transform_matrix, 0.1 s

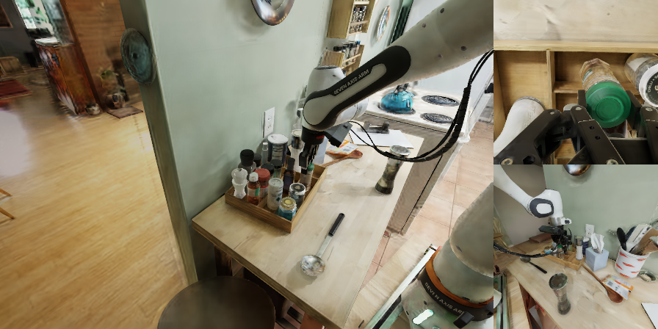R 475 -23 131, 1 0 -100, -36 93 -1, 41. Camera 37 566 629, 66 -49 -57, -59 -81 0
matrix: -0.934 -0.357 0.007 0.475 -0.357 0.934 -0.005 -0.023 -0.005 -0.007 -1.000 0.131; gripper: 0.041

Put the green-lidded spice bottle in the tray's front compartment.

matrix: -0.934 -0.358 0.003 0.473 -0.358 0.934 0.000 -0.022 -0.003 -0.001 -1.000 0.107; gripper: 0.006
